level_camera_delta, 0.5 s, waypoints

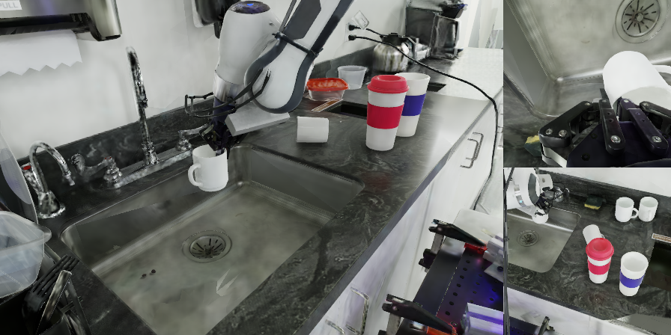R -84 344 732, -23 94 27, -81 -3 -59, 9. Camera 384, -2 46 89, 100 4 0

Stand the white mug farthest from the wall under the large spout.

R419565434501462500491
